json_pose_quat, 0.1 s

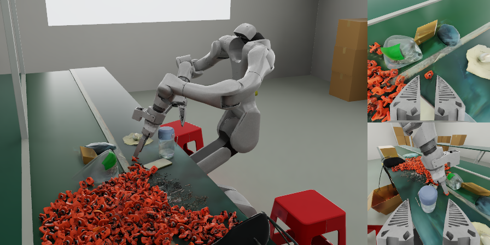R 401 18 159, 49 62 -61, 79 -62 0, 119. L 577 72 55, 36 -22 -91, -53 -85 0, 52. Camera 958 1749 825, -32 -88 -34, -94 34 0
{"right": {"position": [0.401, 0.018, 0.159], "rotation": [0.193, -0.808, -0.394, -0.395], "gripper": 0.119}, "left": {"position": [0.577, 0.072, 0.055], "rotation": [0.057, 0.939, -0.269, 0.209], "gripper": 0.052}}

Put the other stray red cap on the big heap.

{"right": {"rotation": [0.193, -0.807, -0.394, -0.395], "gripper": 0.120}, "left": {"position": [0.579, 0.066, 0.033], "rotation": [0.058, 0.939, -0.269, 0.205]}}
